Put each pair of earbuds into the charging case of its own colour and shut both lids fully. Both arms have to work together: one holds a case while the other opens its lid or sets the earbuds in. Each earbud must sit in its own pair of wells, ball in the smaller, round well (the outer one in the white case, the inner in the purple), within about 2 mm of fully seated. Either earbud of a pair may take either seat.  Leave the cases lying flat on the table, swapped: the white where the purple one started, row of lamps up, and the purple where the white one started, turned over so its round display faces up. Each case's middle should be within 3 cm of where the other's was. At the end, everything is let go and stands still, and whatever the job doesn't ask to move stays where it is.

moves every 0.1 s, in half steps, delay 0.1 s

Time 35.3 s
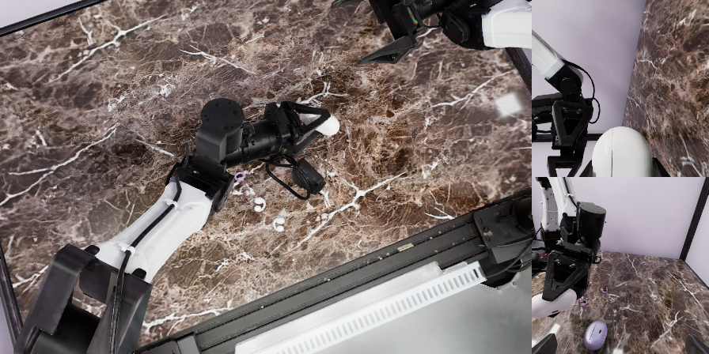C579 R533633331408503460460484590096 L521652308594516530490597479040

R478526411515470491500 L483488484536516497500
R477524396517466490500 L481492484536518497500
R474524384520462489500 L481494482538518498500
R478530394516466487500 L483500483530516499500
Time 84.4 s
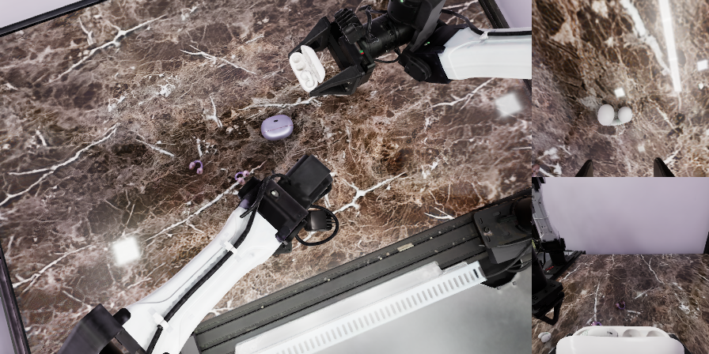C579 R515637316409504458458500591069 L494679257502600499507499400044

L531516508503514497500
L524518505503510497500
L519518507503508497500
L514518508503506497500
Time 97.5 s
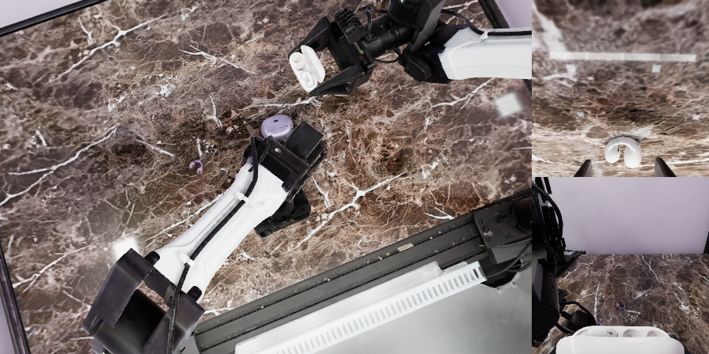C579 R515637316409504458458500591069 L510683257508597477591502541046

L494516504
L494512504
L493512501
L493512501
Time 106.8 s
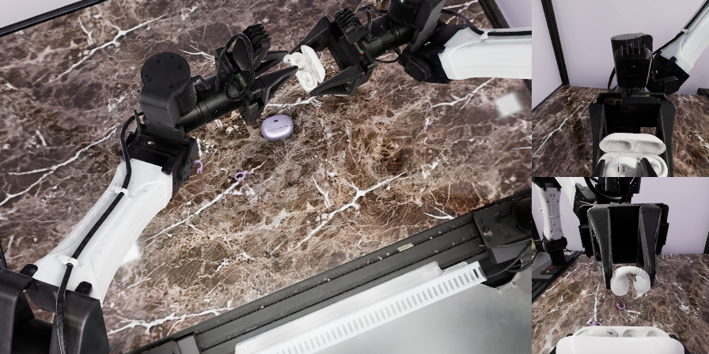C579 R515637316409504458458500591069 L509634316586507551551497414026

L516516519
L513516516
L509514515
L507514514
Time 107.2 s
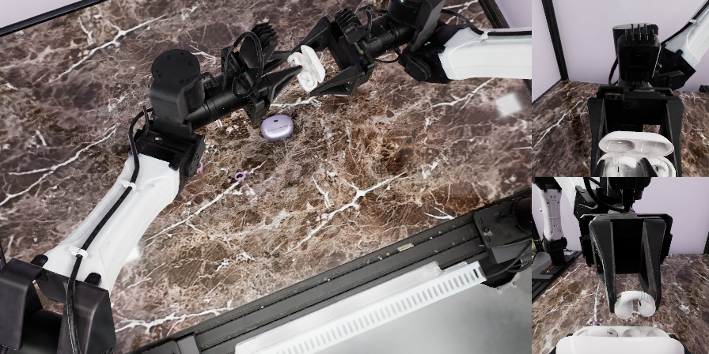C579 R515637316409504458458500591069 L511638318585509551552496415026

L509514515
L510512513
L508510512
L506506511
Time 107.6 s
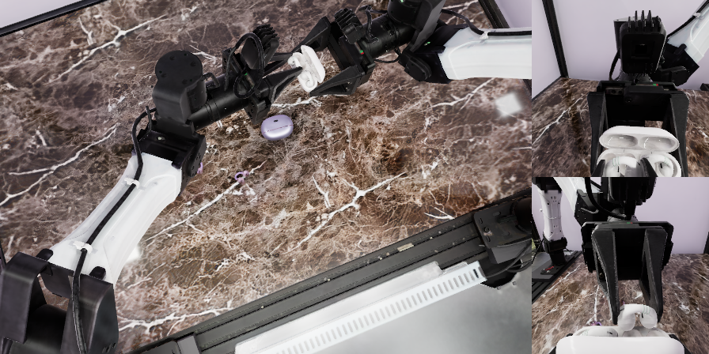C579 R515637316409504458458500591069 L511639318585509551552495415026

L506506511
L507506509
L507506509
L507506509
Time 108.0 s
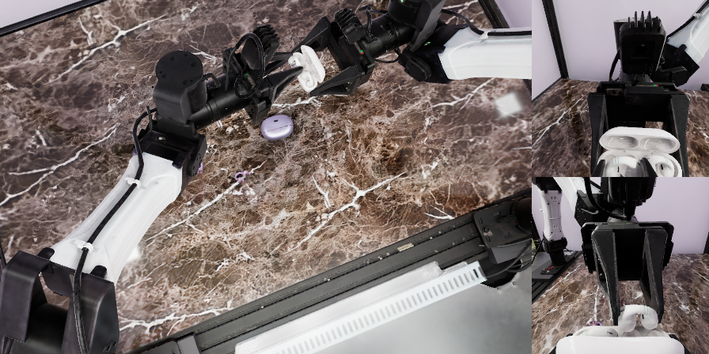C579 R515637316409504458458500591069 L511639318585509551552496415026

L505506509
L504506506
L500504504
hold
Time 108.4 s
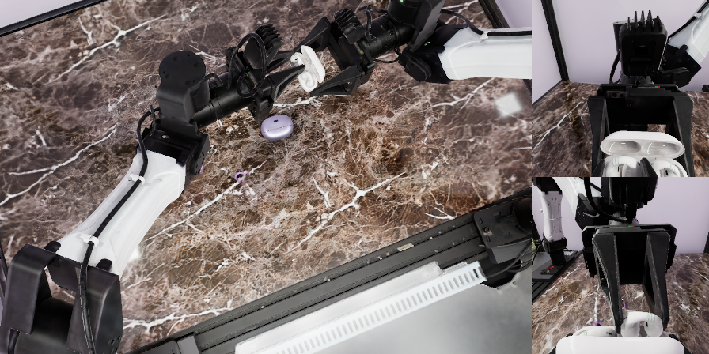C579 R515637316409504458458500591069 L512640319586507551552497414026

hold
hold
hold
L498502499497500501514
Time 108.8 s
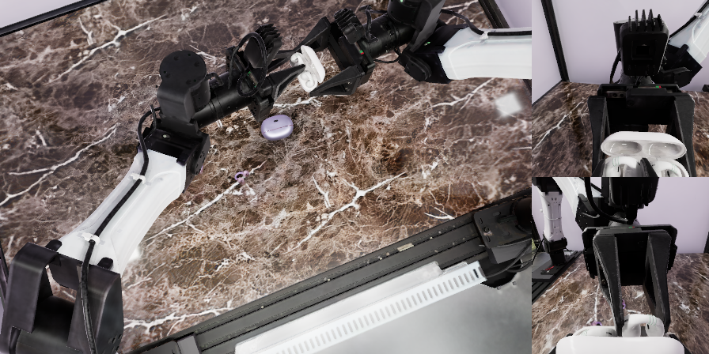C579 R515637316409504458458500591069 L512640320586507551552497414026

L498502499497500501508
hold
R499498504 L501502496
R499498504 L501498496
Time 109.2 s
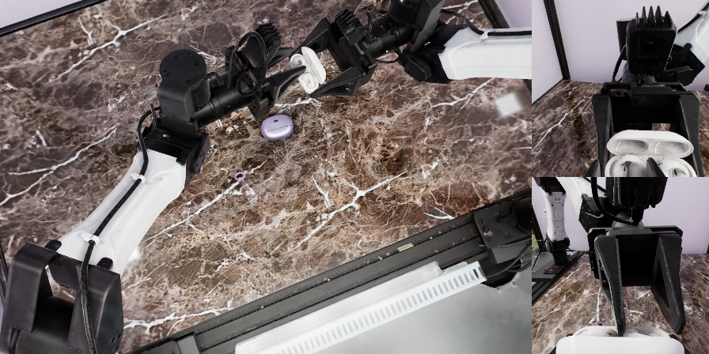C579 R516637315410504456456500590069 L512640320585508552552497415034

R499498504 L501498496
R499498504 L501498496
R499498504 L501498496
R499498504 L501498496
L496486494
L493474491
L480484479497504507500
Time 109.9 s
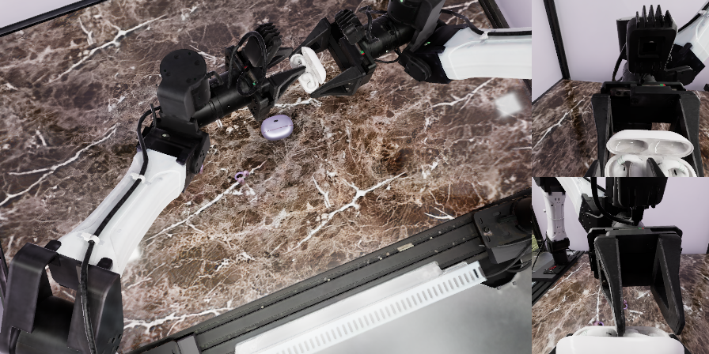C579 R516637315410504457457500590069 L512640320585509552552497415034

L472492467497506514500
L469496459495508517500
L470498458496508516500
L472502463497506514500
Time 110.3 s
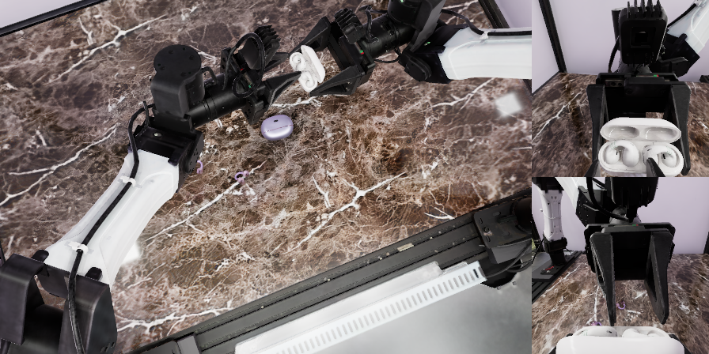C579 R515637316409504458458500591069 L510641317586515549550497413034

R501500496 L471502469497504512500
R501500496 L471498475501502509500
R501500496 L470494477503500508500
L472488478503500508500
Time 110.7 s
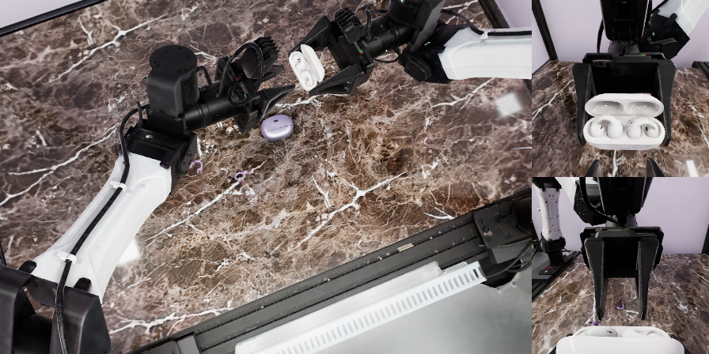C579 R515637316409504459459500591069 L507645313587523545547496412034

L473484481503500508500
L476480484504500506500
L479478487507498503500
L482474491508498501500
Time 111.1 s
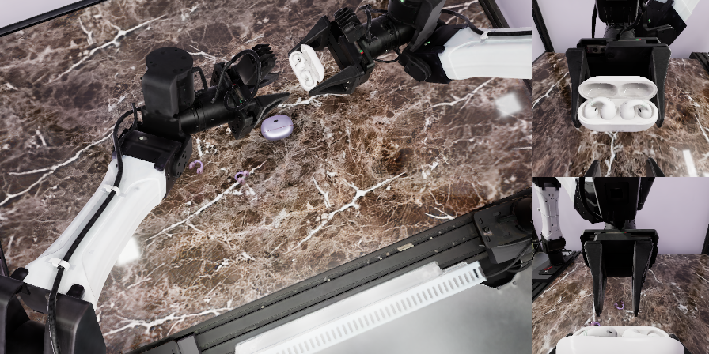C579 R515637316409504459459500591069 L505647311586527543546496411034

L485472494509498499500
L485472494507496499500
L485472494508496497500
L484472496508496497500
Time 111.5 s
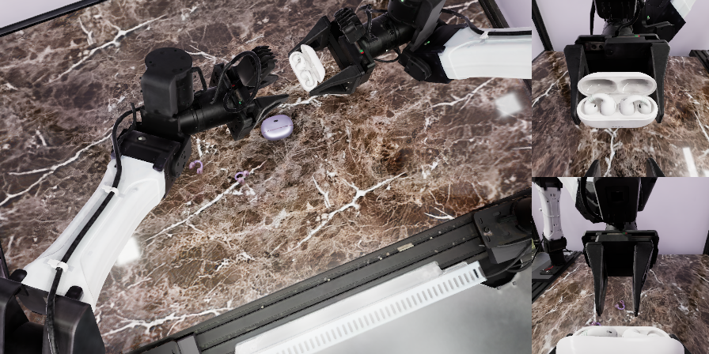C579 R515637316409504458458500591069 L505647310586528543545497411034

L488472497508496497500
L492476503508498497500
L499488504
hold
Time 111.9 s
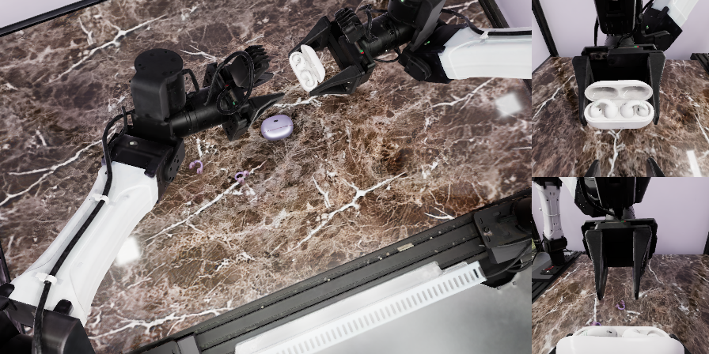C579 R515637316409504458458500591069 L503643310586525545546500411034

L502506501
L500508500
L500508500
L500506500
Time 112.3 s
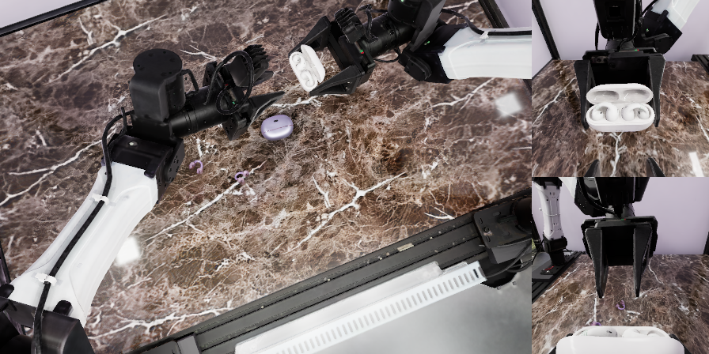C579 R515637316409504458458500591069 L503642310586524545546501411034

L500506500
L500506500
L500506500
L500506500
L500506500
L500506500
L499506502
L500506500
L500504500
L502504501
L502504501
L501502503484492498532
L503500503470486494532
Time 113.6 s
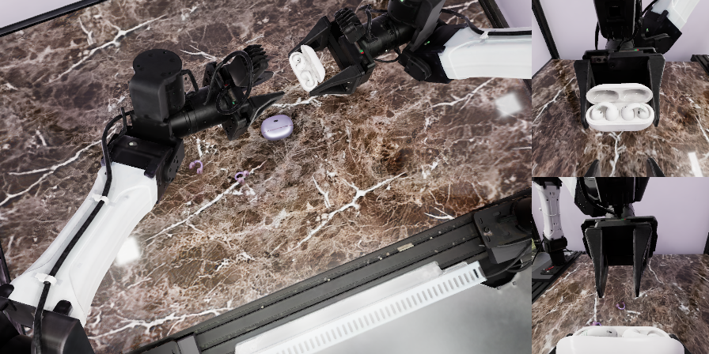C579 R515637316409504458458500591069 L503642310586524545546500411039

L505496504459478490522
L506490507452474489500
L506478511453470488500
L511466511453470488500
